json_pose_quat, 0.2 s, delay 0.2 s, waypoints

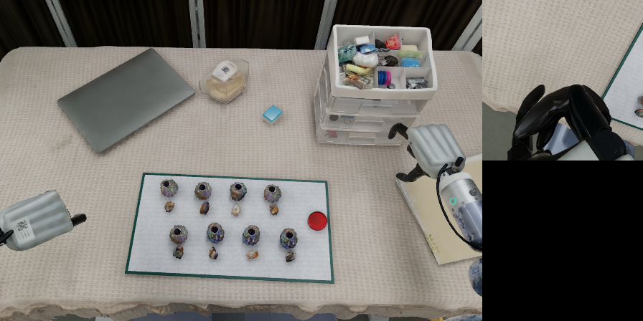R 429 -334 144, 23 47 -85, 92 17 34, 72, tips -21 83 128, -31 145 136, -30 80 81, -46 82 72, -61 84 62. L 293 342 111, 13 4 -99, 34 -94 1, 52, tips 24 92 119, 42 137 132, 35 83 75, 52 79 71, 66 78 58. Camera 9 -4 871, 49 -1 -87, 0 -100 1
{"right": {"position": [0.429, -0.334, 0.144], "rotation": [0.054, -0.585, -0.765, -0.265], "gripper": 0.072, "thumb": [-0.021, 0.083, 0.128], "index": [-0.031, 0.145, 0.136], "middle": [-0.030, 0.080, 0.081], "ring": [-0.046, 0.082, 0.072], "little": [-0.061, 0.084, 0.062]}, "left": {"position": [0.293, 0.342, 0.111], "rotation": [0.009, -0.983, -0.171, -0.067], "gripper": 0.052, "thumb": [0.024, 0.092, 0.119], "index": [0.042, 0.137, 0.132], "middle": [0.035, 0.083, 0.075], "ring": [0.052, 0.079, 0.071], "little": [0.066, 0.078, 0.058]}}

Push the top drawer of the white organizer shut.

{"done": true}
